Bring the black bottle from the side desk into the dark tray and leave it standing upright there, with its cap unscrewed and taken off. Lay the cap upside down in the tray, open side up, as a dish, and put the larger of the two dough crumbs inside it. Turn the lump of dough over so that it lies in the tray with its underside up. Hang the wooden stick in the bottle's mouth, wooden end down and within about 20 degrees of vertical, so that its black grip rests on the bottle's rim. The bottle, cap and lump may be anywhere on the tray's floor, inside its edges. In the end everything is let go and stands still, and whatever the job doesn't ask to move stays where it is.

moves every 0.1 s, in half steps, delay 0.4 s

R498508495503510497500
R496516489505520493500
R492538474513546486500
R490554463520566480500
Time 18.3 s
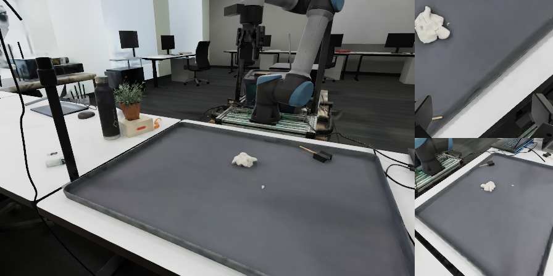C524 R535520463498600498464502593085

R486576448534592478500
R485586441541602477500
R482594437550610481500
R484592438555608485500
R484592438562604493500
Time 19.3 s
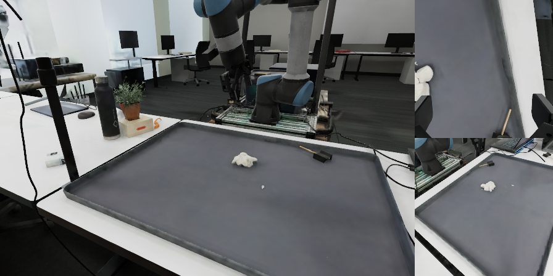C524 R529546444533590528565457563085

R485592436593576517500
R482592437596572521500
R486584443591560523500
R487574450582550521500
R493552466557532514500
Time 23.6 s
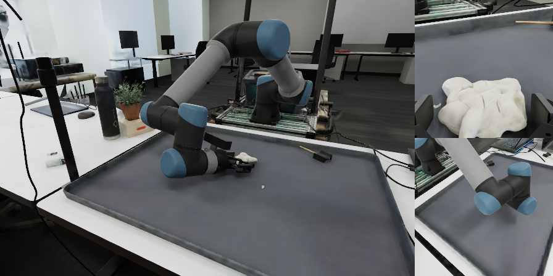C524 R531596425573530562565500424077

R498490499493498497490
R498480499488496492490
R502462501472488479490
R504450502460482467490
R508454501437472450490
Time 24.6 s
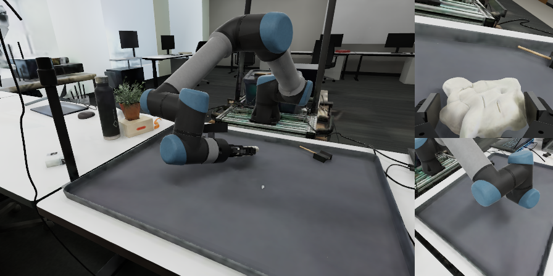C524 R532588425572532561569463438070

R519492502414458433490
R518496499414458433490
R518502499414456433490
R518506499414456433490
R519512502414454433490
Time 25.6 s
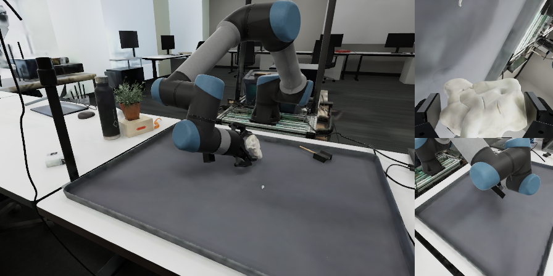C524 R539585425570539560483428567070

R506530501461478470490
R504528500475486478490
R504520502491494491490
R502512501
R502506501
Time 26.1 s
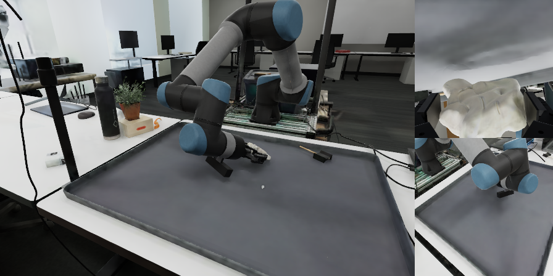C524 R541590425569542559439490578070

R502504501
R502504501
R502504501
hold
hold
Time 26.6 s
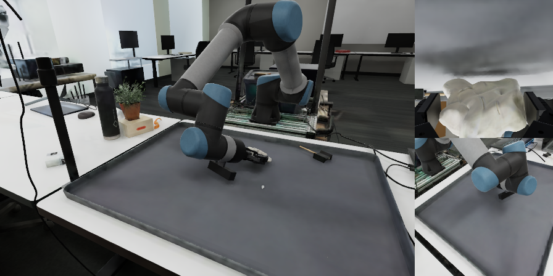C524 R542592425569543559435500576070

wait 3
R499502502500500500515
R499500502500500500515
R499500502500500500515
R498500499500500500510
R492484494
R484468486
R458442490498500504500
R436428496495502507500
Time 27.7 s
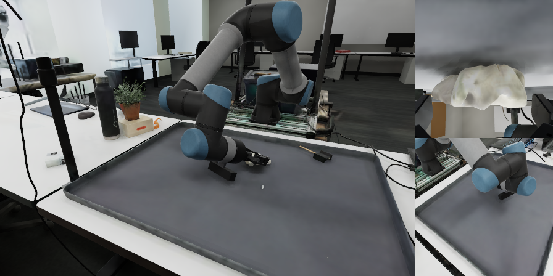C524 R542593425569542559435500576085

R400428523489502515500
R380434543484502521500
R366438561482502525500
R366438561482502525500
R368438562482502525500
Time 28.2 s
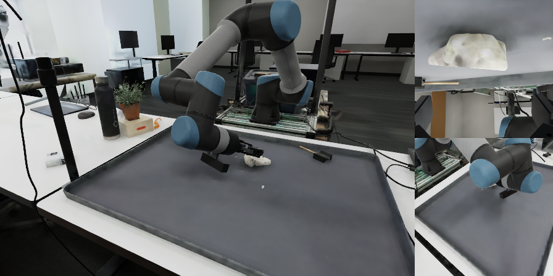C524 R534584424568545558435500576085

R368440562482502525500
R368438562482502525500
R368440562481502524500
R368438562481502524500
R366438561481502524500
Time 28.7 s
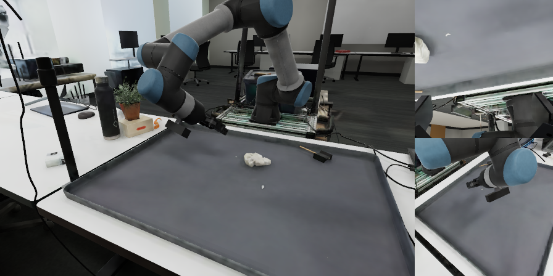C524 R506571436559563551436498577085

R366436561482504525500
R366434561482504527500
R366434561482504527500
R365434563482502527500
R365434563481502524500
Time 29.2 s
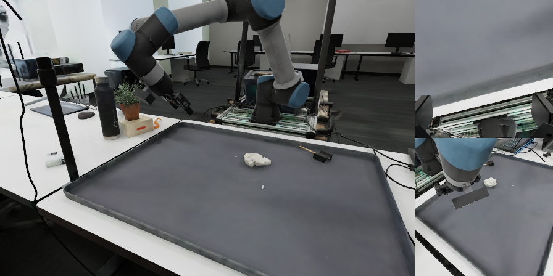C524 R477559450547579540438498578085

R367434563481502524500
R366434561481504524500
R368438562482504525500
R366438561482504525500
R368440562481504524500
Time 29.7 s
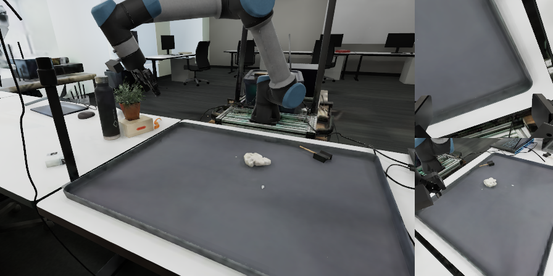C524 R447547463532591527440498580085

R365440563481504524500
R367442563481504522500
R378448558484502521500
R392454551485502520500
R425468537488502512500
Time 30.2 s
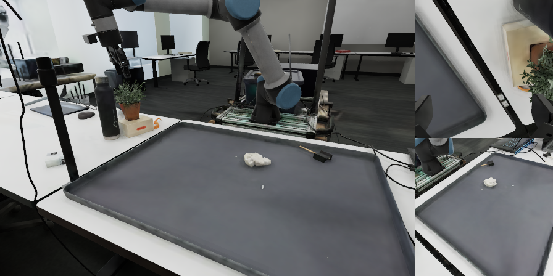C524 R418533477515598513442498582085

R447476525491502509500
R477488512
R489494506
R497498503
R497498503
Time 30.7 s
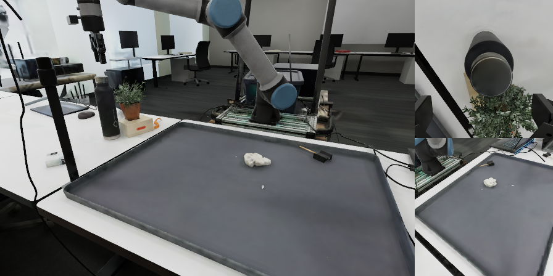C524 R395523487501600501444500583085

R497496503
R498498504
hold
hold
R500496500
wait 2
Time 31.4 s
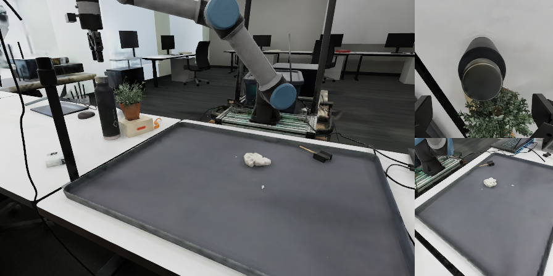C524 R392523488500600500444500583085

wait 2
R500504500500500500485
R500510500500500500485
R500526500500500500486
R500536500
R500552500
R500558500
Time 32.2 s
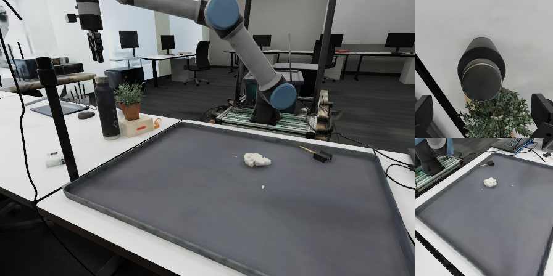C524 R392523488500600500444500583077

R503558499
R503548499
R501532498
R500522500
R500508500
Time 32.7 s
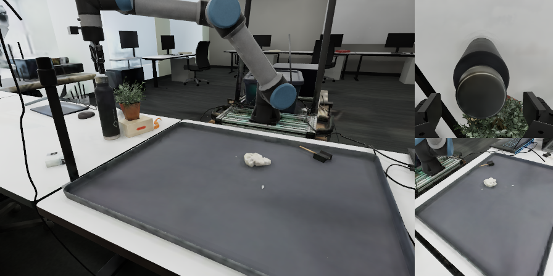C524 R392534488500600500444500583070

R503504499
hold
hold
hold
hold
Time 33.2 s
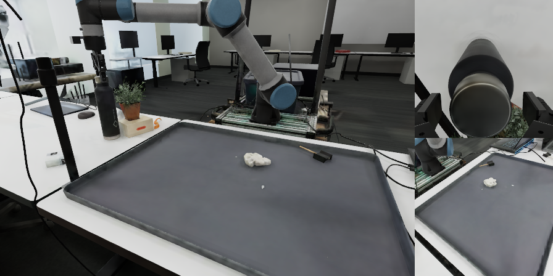C524 R392540488500600500444500583070

R500498500500500500460
R500500500500500500460
R500500500500500500460
R500500500500500500460
R500500500500500500460
R500500500500500500460
R499490497500500500460
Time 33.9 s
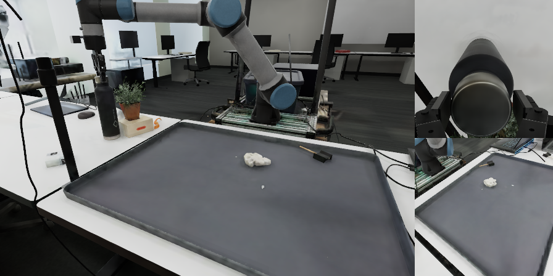C524 R392540488500600500444500583050

R497480497
R494454493
R493436490
R504422482501502498490
R518422475501504498490
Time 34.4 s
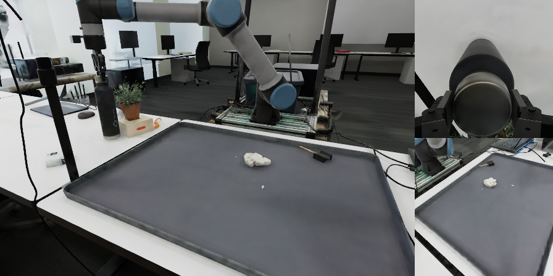C524 R392539488500600500444500583046

R562442453500510500490
R597460438500516500490
R626468427500520500490
R626462427500520500490
R629466430499520502490
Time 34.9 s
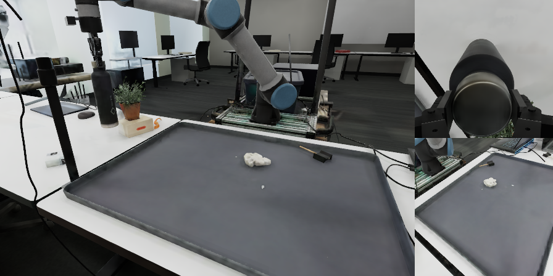C524 R394524485500600500446500584046

R630470433499520502490
R633480447501522503490
R634488459502520501490
R639500478500520500490
R639508487499520502490
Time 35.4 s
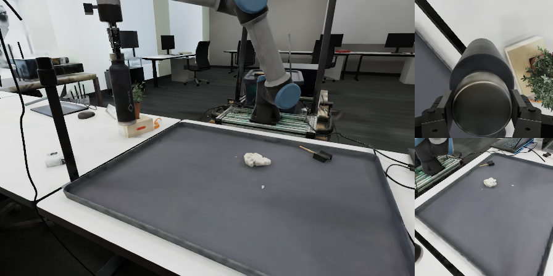C524 R421517470501600500459500591046

R643520504499522502490
R643526513499520502490
R643532522500520500490
R644532520500520500490
R630538518500518500490
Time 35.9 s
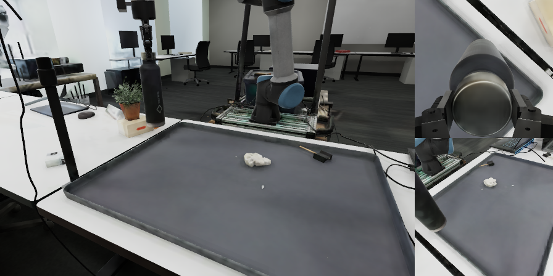C524 R452516463501600500474500597046

R617544517499516502490
R572560510499510502490
R539570506499506502490
R506560501
R503542499
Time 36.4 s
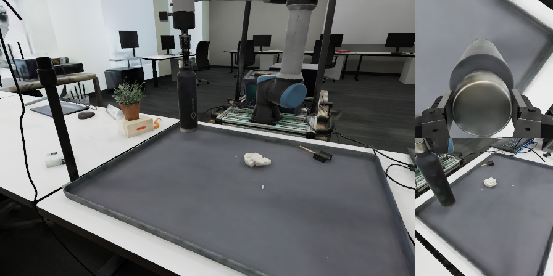C524 R483524468501600500489500599046

R499520497
R500514500
R500510500
R500510500
R498508499
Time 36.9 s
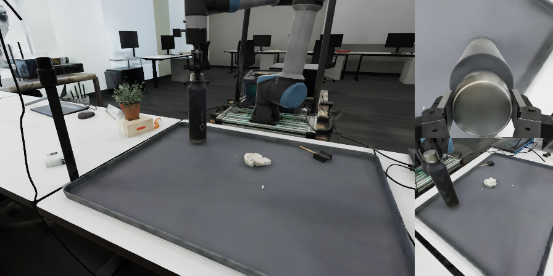C524 R490536469500600500493500600046

R498506499
R500506500
R500506500
R500506500
R500506500
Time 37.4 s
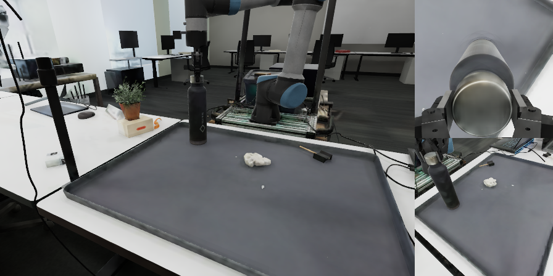C524 R490537469499600499493501600046

R500506500
R500506500
R500506500
R500506500
R500506500501488498490
R500506500503478499490
R500506500503446499490
R500506500503424499490
R499506502501394498490
R499506502501384498490
R499506502501374498490
R499506502501374498490
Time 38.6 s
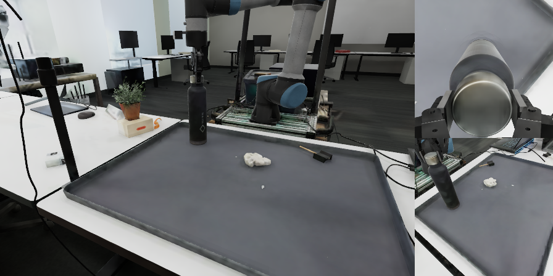C524 R490537469499600500473500596046

R499506502501386498490
R499506502501398498490
R499506502503430499490
R499506502503452499490
R499506502501480498490
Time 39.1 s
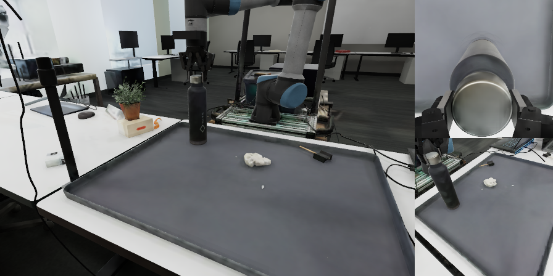C524 R490537469499600499407500537046

R499506502501492498490
R499506502
R501506503
R502506501
R500506500
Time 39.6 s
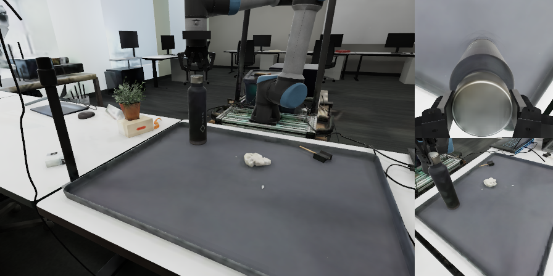C524 R490537469499600500400499493046

R500506500
R499506502
R501506503
R501506503
R501504503501500498539
R501502503501500498539
R501502503501500498539
R499502502501500498531
R499504502507500499520
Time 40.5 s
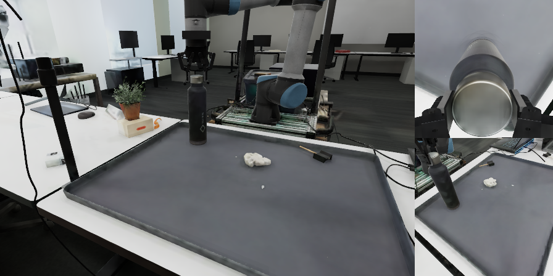C524 R490537469499600500400499493046

R499506502513500499508
R499504502531500503500
R499502502544498504500
R497500501563498506500
R497498501570500505500
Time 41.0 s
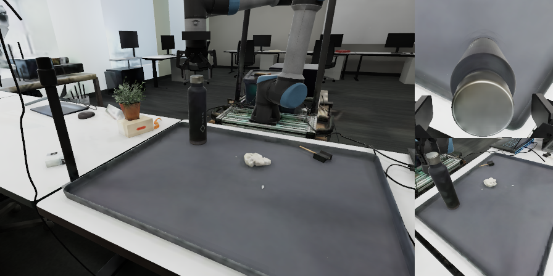C524 R490538469500600502400500493084

R497498501576500505500
R497498501575500505500
R498498499576500505500
R498496499576500507500
R499496497576498507500
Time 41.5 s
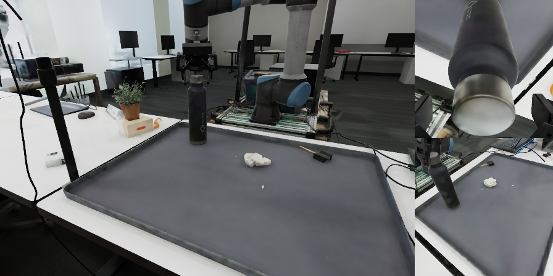C524 R490538470497591542400500493084

R498496499574498506500
R497496497574500506500
R497496497574500506500
R498498495575500505500
R498498495575498505500
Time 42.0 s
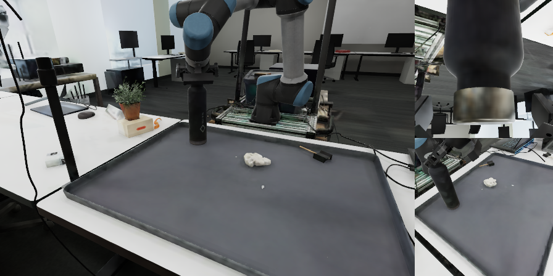C524 R490537471494551586400500493084

R498498495567498506500
R499498493561498505500
R500500496542500503500
R500502496528500501500
R498502499511500500500
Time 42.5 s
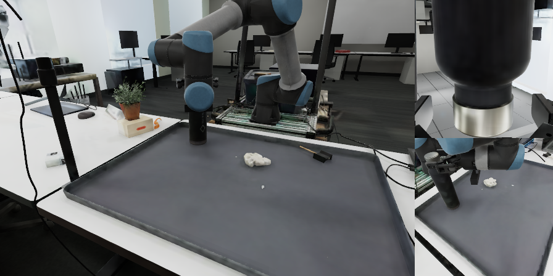C524 R490536471493495600400500493084

hold
hold
hold
hold
R498502499500500500460
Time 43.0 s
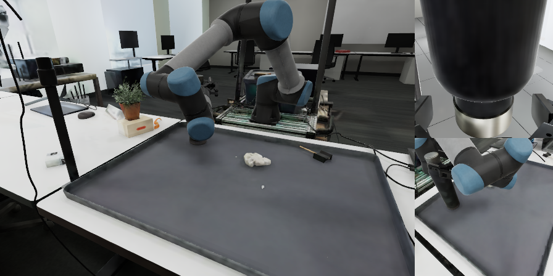C524 R490535470493469595400500493084

R498500499500500500460
R500500500500500500460
R500500500500500500460
R500500500500500500460
R500500500500500500460
R500496500500500500460
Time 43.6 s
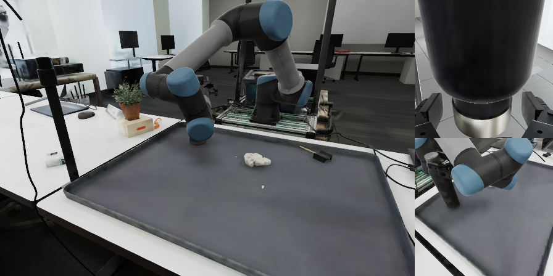C524 R490536470493469595400500493061

R502492501500500500460
R502478501
R502466501
R500458500
R500456500
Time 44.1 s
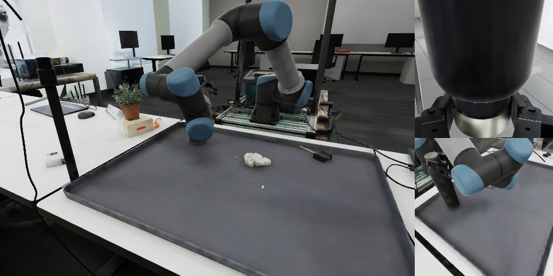C524 R490535470493469595400500493046

R502464501
R502472501
R502484501
R502488501
R502492501
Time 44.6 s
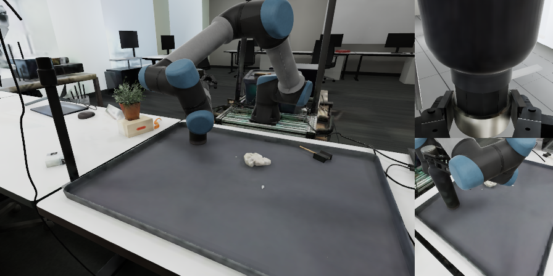C524 R490529470493469595400501493046

R502492501
R502494501
R502494501
R502496501
hold
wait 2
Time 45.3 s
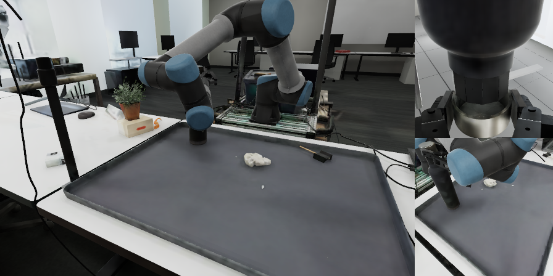C524 R490527470493469595400501493046

hold
R509494491500504491490
R517488481497508481490
R538474453493518456490
R555464435490524434490
R573466410485530410490
R581476402482530398490
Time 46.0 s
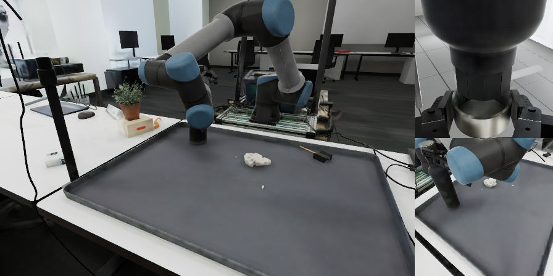C524 R490526469493469595400503494046

R581514402479530390490
R576548407478526387490
R569590414476522387490
R566610415476518387490
R564624419473512388490
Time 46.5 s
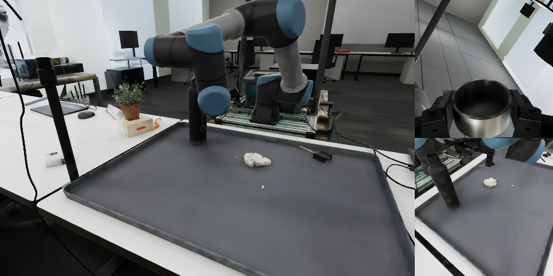C524 R504520453498482598420559510046

R564624419473508388490
R564624419469504388490
R564626419470502386490
R566626420467496387490
R566626420466492389490
